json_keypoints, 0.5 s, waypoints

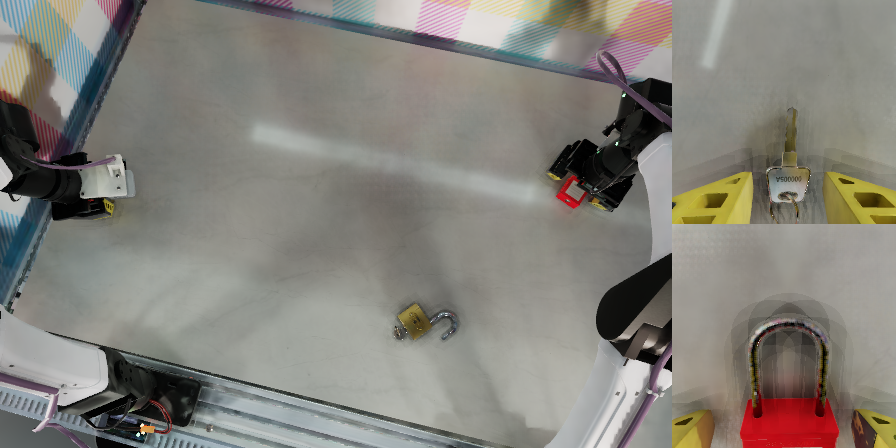R 512 -350 13, 7 -5 -100, -42 -91 2, 67. L 296 470 20, 20 -12 -97, -91 -39 -14, 33. Camera 142 16 748, 26 6 -96, 23 -97 1
{"right": {"points": [503.5, -343.5, 132.5, 530.8, -310.4, 12.3, 494.1, -389.0, 13.6]}, "left": {"points": [271.5, 485.3, 136.4, 271.4, 460.1, 16.1, 320.0, 480.6, 23.6]}}

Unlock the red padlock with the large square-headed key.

{"right": {"points": [504.8, -347.7, 134.2, 535.8, -315.4, 14.5, 498.1, -394.3, 15.4]}, "left": {"points": [271.6, 485.3, 137.0, 271.1, 459.9, 16.7, 320.6, 480.6, 24.3]}}
